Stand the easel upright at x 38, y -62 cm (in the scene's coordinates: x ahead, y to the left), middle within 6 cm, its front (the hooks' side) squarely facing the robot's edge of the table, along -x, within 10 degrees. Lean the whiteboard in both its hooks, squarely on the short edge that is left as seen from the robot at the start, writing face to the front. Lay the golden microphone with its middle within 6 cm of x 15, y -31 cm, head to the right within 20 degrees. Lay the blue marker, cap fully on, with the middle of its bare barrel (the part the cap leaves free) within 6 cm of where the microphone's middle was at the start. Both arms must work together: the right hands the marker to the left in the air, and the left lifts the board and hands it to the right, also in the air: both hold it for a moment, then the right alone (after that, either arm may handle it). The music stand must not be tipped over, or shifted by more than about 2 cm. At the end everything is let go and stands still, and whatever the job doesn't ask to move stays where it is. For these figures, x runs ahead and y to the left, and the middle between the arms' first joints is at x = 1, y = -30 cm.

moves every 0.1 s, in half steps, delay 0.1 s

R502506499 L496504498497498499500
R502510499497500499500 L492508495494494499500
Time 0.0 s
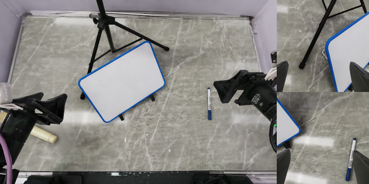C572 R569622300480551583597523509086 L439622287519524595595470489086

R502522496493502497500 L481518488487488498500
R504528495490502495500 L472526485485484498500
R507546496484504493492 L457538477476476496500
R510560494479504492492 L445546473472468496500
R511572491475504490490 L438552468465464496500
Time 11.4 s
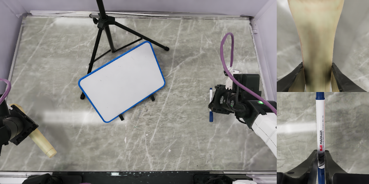C572 R575671294497591541599509486009 L408658267470591529572501569034

R476464489509510525493 L568438500500562500490
R474468485507510526493 L568436500500562500490
R475470483506510525493 L568436500500562500490
R475470483507508526493 L567436501500560500490
R475470483509508525493 L566436499501560497490
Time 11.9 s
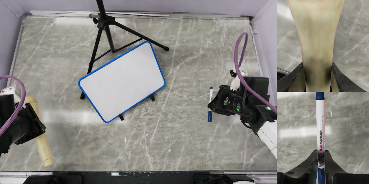C572 R573667293490589545596520482009 L418649266481591537591502542034

R476470484509508525493 L567436498501560497490
R474470485509508525493 L569436497501560497490
R474468488509508525493 L571438496501562497490
R474466488509510525493 L571450496499562498490
R474466488510510527493 L572460495499560498490
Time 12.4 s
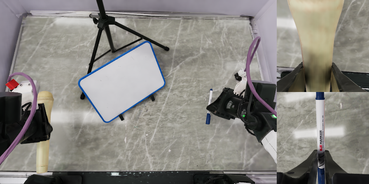C572 R570664290481585548592532479009 L431637266496591542600502505034

R475466490510508527493 L576478493499560498490
R476468489510508527493 L580488493501560497490
R475468490510508527493 L583506493501558497490
R473466491510508527493 L586518494502556496490
R474464493511508526493 L588530495502556496490
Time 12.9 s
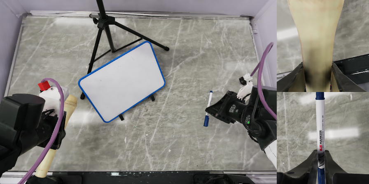C572 R568661288475582551587542475009 L442635263509592539596502473034

R475462494512508528493 L592542497502554496490
R475464494512508528493 L595546497504554495490
R476464496512506528493 L599544500505554492490
R475462497514506527493 L600544499506554491490
R475462497514506527493 L602542500505556490490
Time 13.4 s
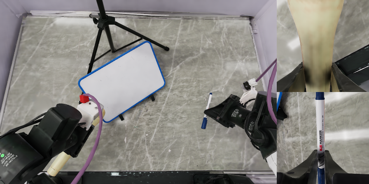C572 R565658285467577555579554471009 L458643259520593532581503441034

R475462497514506527493 L603542499505556490490
R475460497514506527493 L604542497504556491490
R476460499514506527493 L605542494505556490490
R476460496514506527493 L605542491503558489490
R476460496514506527493 L604544489503558489490
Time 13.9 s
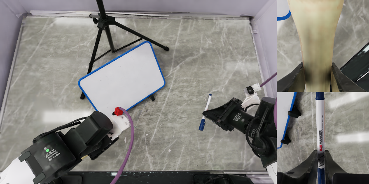C572 R563655283461570559571564470009 L473652257529593523558502419034

R476460496513506525493 L606544488503558489490
R476460496513506525493 L608544487503560489490
R476460496513506525493 L606542486502560487490
R478462495514506527493 L606540486503558486490
R478462495514506527493 L608536487502556485490
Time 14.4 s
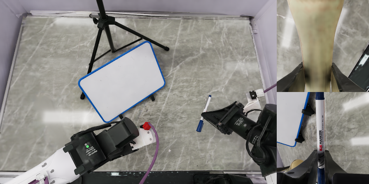C572 R560651281457564564561573469009 L487663254533594511529501404034

R478462495514506527493 L605532491503550482490
R479462497513504525493 L598526495503544482490
R483466499513502520493 L582512499505532481490
R485468502511500517493 L570508499503526482490
R487472501509500515493 L563508499503520482490
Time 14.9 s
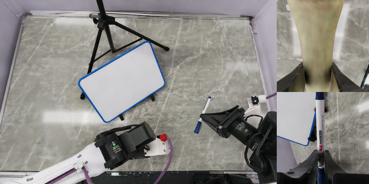C572 R558649279453557568552580469009 L497673253535594502507500400034

R487472501510500513493 L560510498502516485490
R488474500511500510493 L552508496500514486490
R490476499511500510493 L549506495500512486490
R491478501510498508493 L545504496500510486490
R490480499510498508493 L542508495499510487490
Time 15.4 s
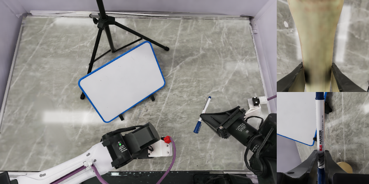C572 R557647279452554569548582469009 L501676253537593502503501400034

R489478502510498508493 L538510493498510489490
R491480501509498506493 L535512492498510489490
R492480503509498506493 L532512492499510491490
R492480503509496506493 L530506491498510489490
R492480503510496505493 L527504490499510491490
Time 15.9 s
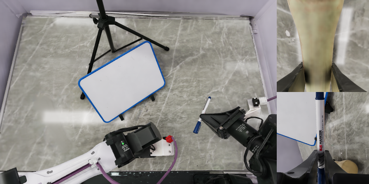C572 R557647279452553570546583469009 L503678254538592502502501400034

R492482503509496504493 L524502490497508492490
R496488500507498503493 L523502488497508492490
R498494501 L521502489497508492524
L521502489497508492524
L519502488499508494522
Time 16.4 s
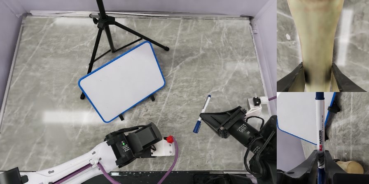C572 R556644279449549571545585473009 L504678254540592502502502400044

L512504493498506497500
L504504495
R502504499
hold
hold
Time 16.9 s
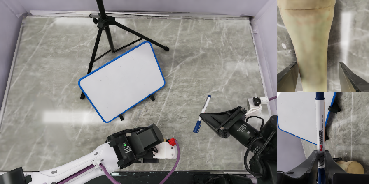C572 R556644279449549571545585473009 L507679252542591500498501400056

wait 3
L494492501
L491486501
L485472502
L478456502
L473436505499494498500
L472420508497492495500
R494502499 L474416519492482491500
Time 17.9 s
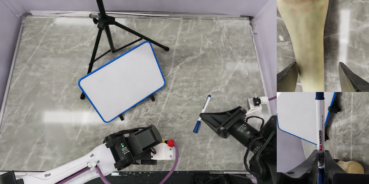C572 R556644279449549571545585473009 L504677251540591499497500400056

R487502498 L475418525488476489500
R476502499499498498493 L479430530482466486500
R466500498 L483438529478460483500
R452498499502498499493 L487442532474454481500
R444494502504498500493 L491440531473452479500
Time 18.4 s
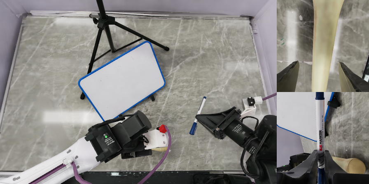C572 R553645278448550569545585472009 L500666256546589499510494401056

R440492506506500499493 L495436534472450477500
R438488510507502500493 L498434534473448475500
R437488513507504500493 L499434533473448475500
R437490516507506500493 L499436533473448475500
R438490517507506500493 L502434537473448475500
